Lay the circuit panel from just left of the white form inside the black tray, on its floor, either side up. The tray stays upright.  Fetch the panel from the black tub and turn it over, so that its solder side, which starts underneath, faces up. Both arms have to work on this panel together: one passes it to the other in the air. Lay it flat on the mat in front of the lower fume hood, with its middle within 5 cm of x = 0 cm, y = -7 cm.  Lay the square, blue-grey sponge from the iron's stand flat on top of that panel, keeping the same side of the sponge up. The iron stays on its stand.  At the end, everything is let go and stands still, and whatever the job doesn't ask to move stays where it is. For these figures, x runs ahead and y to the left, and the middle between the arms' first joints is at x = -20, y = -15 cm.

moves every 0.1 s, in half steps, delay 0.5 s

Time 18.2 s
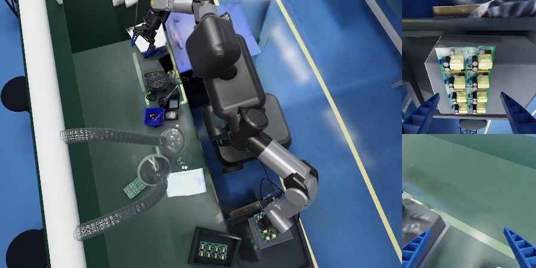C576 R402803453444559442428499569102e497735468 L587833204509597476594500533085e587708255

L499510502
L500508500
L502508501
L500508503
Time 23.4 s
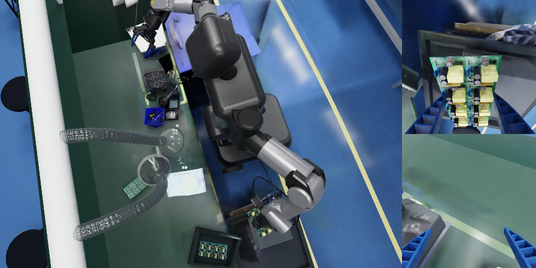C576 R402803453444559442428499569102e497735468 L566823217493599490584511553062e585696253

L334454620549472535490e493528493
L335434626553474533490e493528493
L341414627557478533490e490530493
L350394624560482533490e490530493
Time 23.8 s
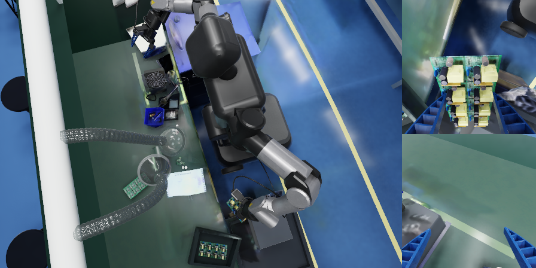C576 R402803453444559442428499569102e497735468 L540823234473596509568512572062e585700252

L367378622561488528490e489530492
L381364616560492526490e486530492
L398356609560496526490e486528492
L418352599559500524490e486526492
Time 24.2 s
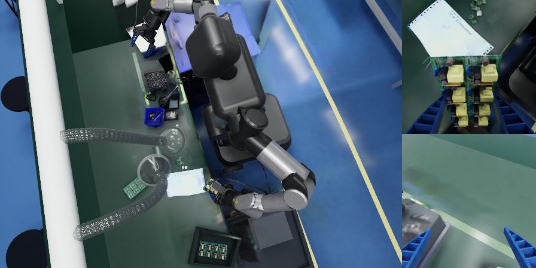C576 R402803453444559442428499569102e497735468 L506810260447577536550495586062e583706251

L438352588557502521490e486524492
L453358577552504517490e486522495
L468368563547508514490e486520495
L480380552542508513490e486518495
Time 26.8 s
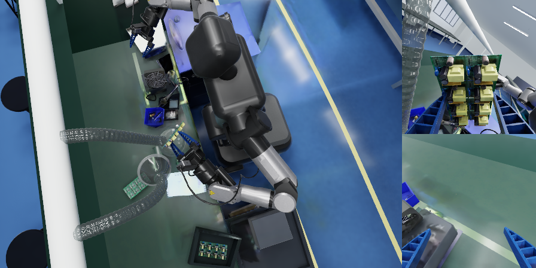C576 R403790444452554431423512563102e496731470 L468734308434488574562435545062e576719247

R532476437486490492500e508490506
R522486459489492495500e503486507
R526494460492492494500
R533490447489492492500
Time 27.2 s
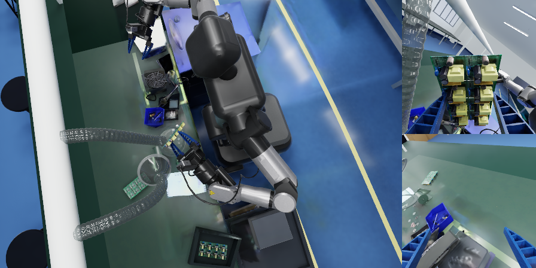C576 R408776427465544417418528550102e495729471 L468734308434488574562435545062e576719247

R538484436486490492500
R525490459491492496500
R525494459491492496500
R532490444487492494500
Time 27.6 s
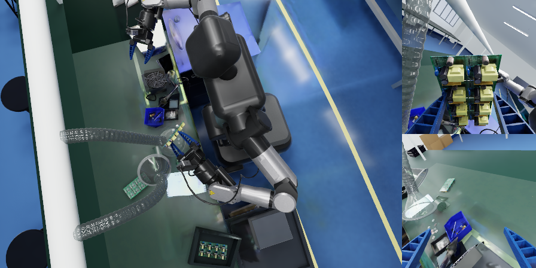C576 R414772415472537411417537541102e496728472 L468734308434488574562435545062e576719247

R539488435485490494500
R527494458491494496500
R526496457489494495500e502500501
R534492445487492494500e501504498
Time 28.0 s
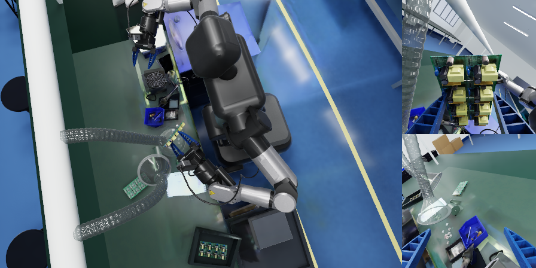C576 R419770407478532408416542534102e497730471 L468734308434488574562435545062e576719247

R541496438489490492500
R527494458491494496500
R526494457491494496500
R532492444487492494500
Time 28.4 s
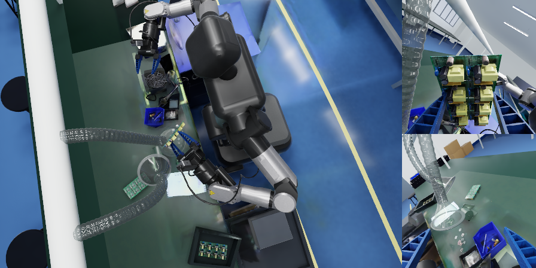C576 R425768396484524404416548526102e498732470 L468734308434488574562435545062e576719247

R539490435485490494500
R526492457491492496500
R526490457491492496500
R532490444486492495500
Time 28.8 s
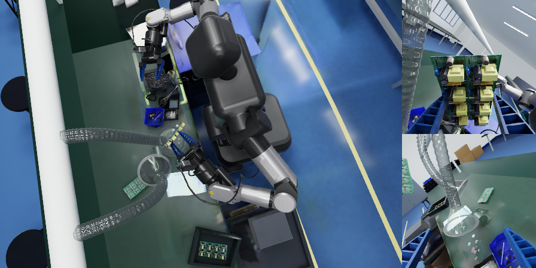C576 R431767387489518402417553518102e499734469 L468734308434488574562435545062e576719247

R539490435485490494500
R526492457491494496500
R525492459491494496500
R531492446487492494500
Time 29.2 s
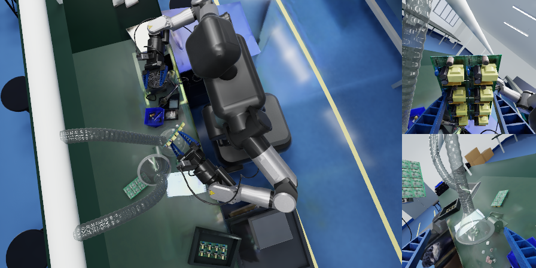C576 R438765376496510401418557509102e499739466 L468734308434488574562435545062e576719247

R539490435486490492500
R526492457491492496500
R526490457491492496500
R532490444488492496500
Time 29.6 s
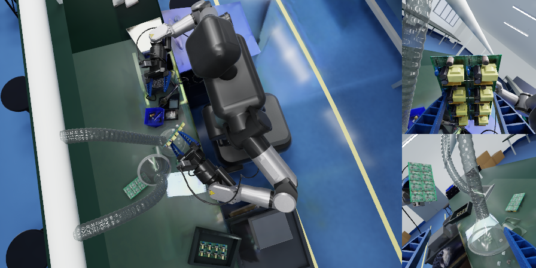C576 R444764366501502400420560500102e499743463 L468734308434488574562435545062e576719247

R541490436485490494500
R527492458491494496500
R522490459491494496500
R528482446487492494500
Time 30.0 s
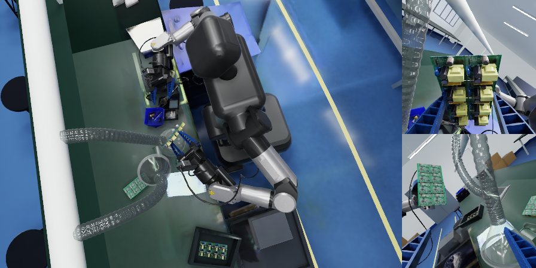C576 R450762356506494400423563491102e499748458 L468734308434488574562435545062e576719247

R535480437486490492500
R523488457491492496500
R523468447486490495500
R528444426480488491500
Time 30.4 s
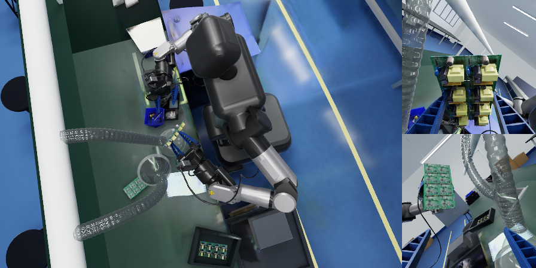C576 R456760346511485402426565482102e498753453 L468734308434488574562435545062e576719247

R531426414475484490500
R528420419475484490500
R514452453486490495500
R505484486
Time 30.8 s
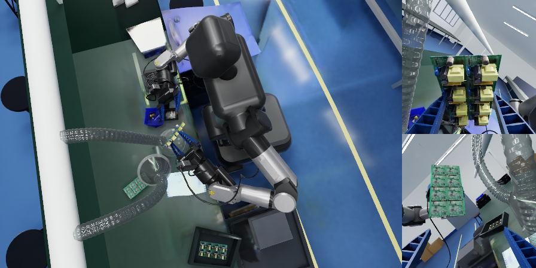C576 R461756335516476404431566471102e496759445 L468734308434488574562435545062e576719247

R498500499
hold
hold
R505498489
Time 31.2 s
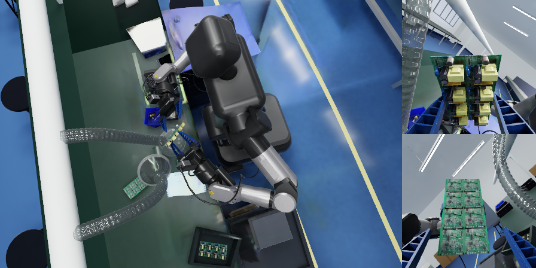C576 R467743320523461411438565455102e492763435 L468734308434488574562435545062e576719247

R509494480
R515490479
R513492482
R510494485
R508494489
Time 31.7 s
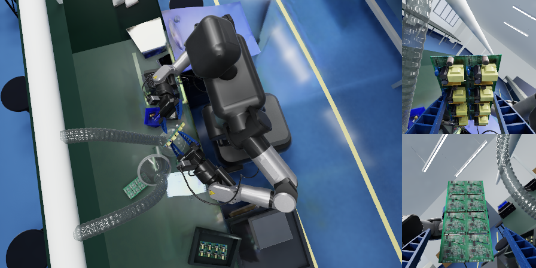C576 R466743320523461411438565456102e491764433 L468734308434488574562435545062e576719247

R507494490498498499500
R507494490
R507496490
R507498490
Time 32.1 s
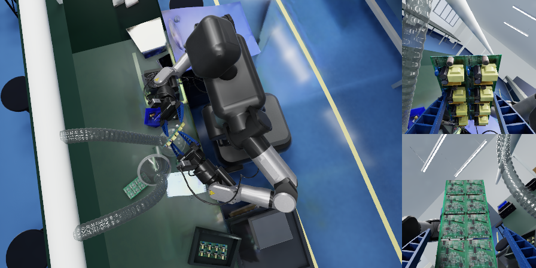C576 R468742316523461411438565456102e491764431 L468734308434488574562435545062e576719247

R505496493
R502496497
hold
hold
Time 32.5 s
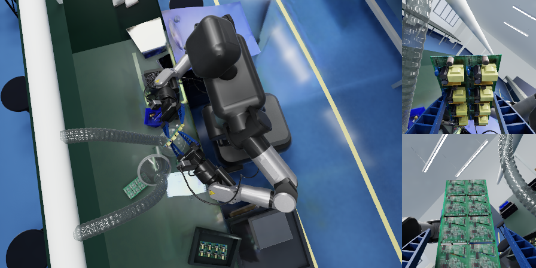C576 R469741314523460411439565455102e491765430 L468734308434488574562435545062e576719247

hold
R502500501500500500460
R502500501500500500460
R500500500500500500460
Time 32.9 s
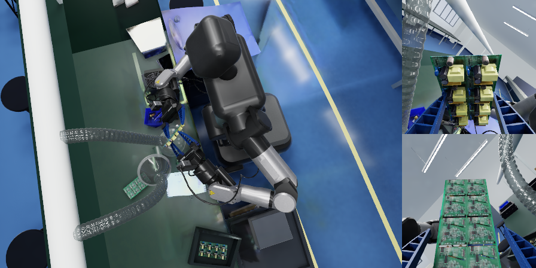C576 R470741313524460411439565455102e491765430 L468734308434488574562435545062e576719247

R500500500500500500460
R500502500500500500460
R500502500500500500460
hold
hold
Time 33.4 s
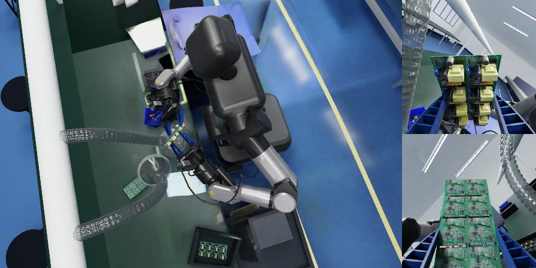C576 R470740313524460411439565455077e491765430 L468734308434488574562435544062e576719247

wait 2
L500500500500500500540
L500500500500500500540
L500500500500500500534
L500500500500500500515
L509500491
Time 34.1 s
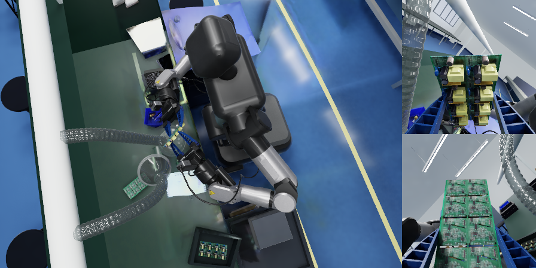C576 R470740313524460411439565455077e491765430 L468734308434488574562435544062e576719247

L516500482
L515504476
L515504479
L514504480
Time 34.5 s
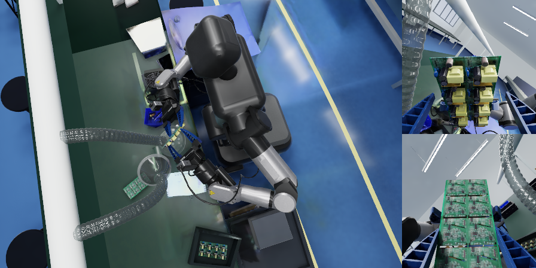C576 R470741313524460411439565455077e491765429 L468734308434488574562435544101e576718247

L510504483
L508504486
L509494487
L512484484
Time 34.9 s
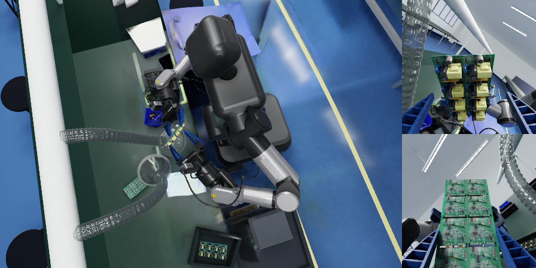C576 R470741313524460411439565455077e491765429 L472734304434487574562435544101e578716248

L513480485
L512480486
L510480485
L507488490
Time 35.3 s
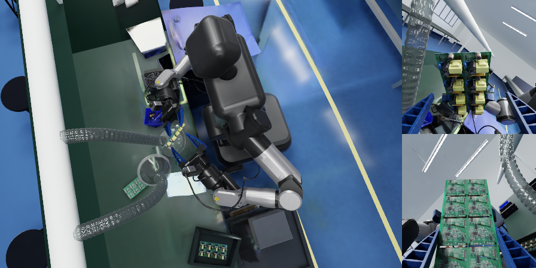C576 R470741313524460411439565455077e491765429 L474733302434488574562435544101e580714249

L502498497
hold
hold
hold
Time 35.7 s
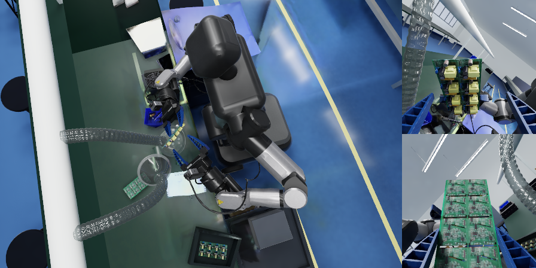C576 R470741313524460411439565455077e491765429 L476729299434488574562435544101e582711250

R511526508506500509490
R523554516514498518490
R528568520518498520490
R528566520515500520490
R528566520515500520490
R528566520516498519490
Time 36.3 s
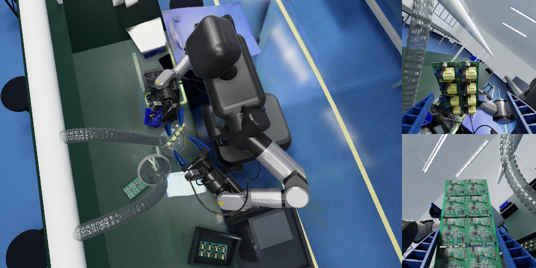C576 R471742314525462411437564455077e491764431 L477728298434488574562435544101e583710251

R528566520516498519490
R528566520517498522490
R528566520516500519490
R528566520516500519490
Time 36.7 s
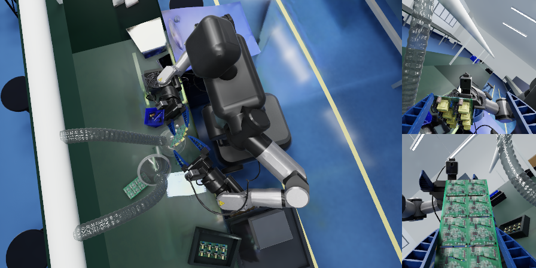C576 R476756318529477407428558463077e492762436 L477728298434488574562435544101e583710251

R528568520516498519490
R528564520515498520490
R527566521517500522490
R527566521516500519490
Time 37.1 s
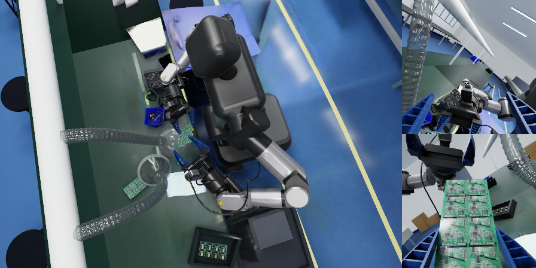C576 R481770322532493406420551469077e494760442 L477728298434488574562435544101e583710251

R525564520516498519490
R522564521516498519490
R521566519515498520490
R519564518516500519490
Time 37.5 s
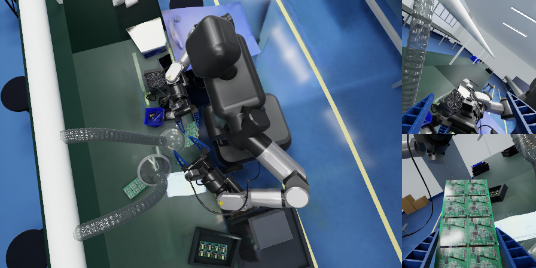C576 R487784326532509406412541474077e497758446 L477728298434488574562435544101e583710251

R513564519516500519490
R511566523515498520490
R508564520516498519490
R502566521516500519490
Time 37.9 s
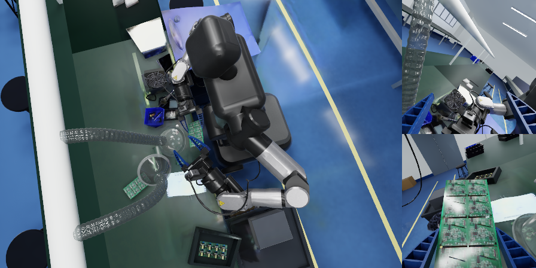C576 R491798330531524408407530477077e499756449 L477728298434488574562435544101e583710251

R495568521517500522490
R495566521516500519490
R487564511514500515490
R479568505512500514490
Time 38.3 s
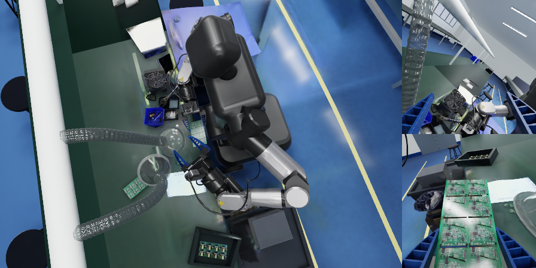C576 R493811334526539412404518479077e501756451 L477728298434488574562435544101e583710251

R476564503511500515490
R484544501507500510490
R486532492
R480530486
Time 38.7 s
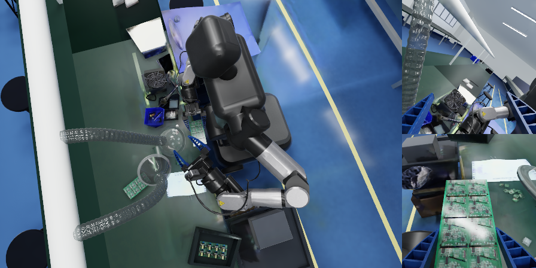C576 R491824337520552417402506481077e502756450 L477728298434488574562435544101e583710251

R480528486
R485524490
R487520491
R489516492
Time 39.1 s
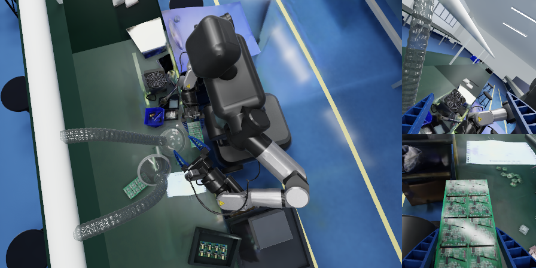C576 R487834337516557420402500481077e502759446 L477728298434488574562435544101e583710251

R492512494
R493512495
R493510495
R493510495
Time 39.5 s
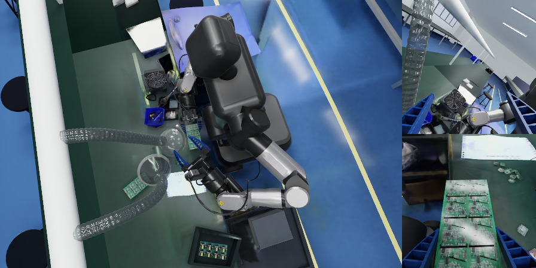C576 R484839335516557420402500481077e500761442 L477728298434488574562435544101e583710251

R492510497
R492508497
R494504498
hold
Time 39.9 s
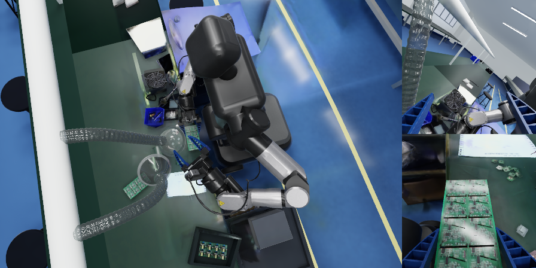C576 R483841334516557420402500481077e499762440 L477728298434488574562435544101e583710251

hold
hold
hold
hold
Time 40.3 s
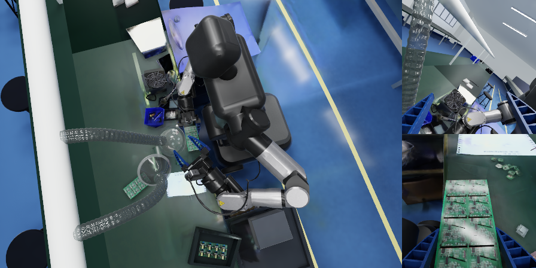C576 R482842333516557420402500481077e498763438 L477728298434488574562435544101e583710251

hold
R500500500502500501514
R500500500502500501512
R501498498500500500510
hold
R496472534500506500500
R493444566500512500500
R493460579502520501500
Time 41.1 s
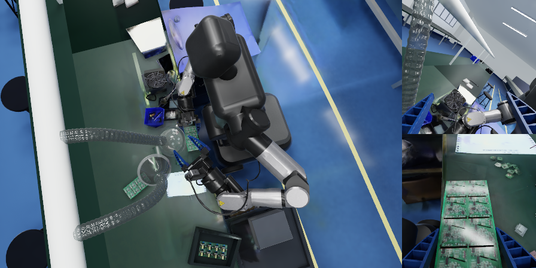C576 R482842333516558420402500481087e498763439 L477728298434488574562435544101e583710251

R498482575502526501500
R502494563501524498500
R499494563501528498500
R493492569500534500500
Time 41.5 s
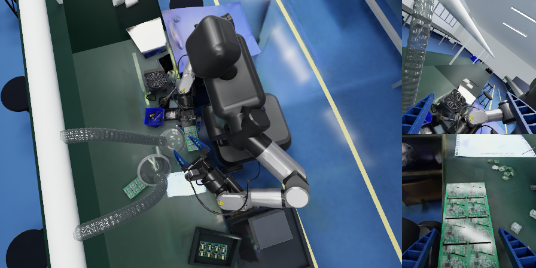C576 R481837339512557419401500485088e501760444 L477728298434488574562435544101e583710251

R501498550501522498500
R498500545501524498500
R486496551500534500500
R488502558502538497500
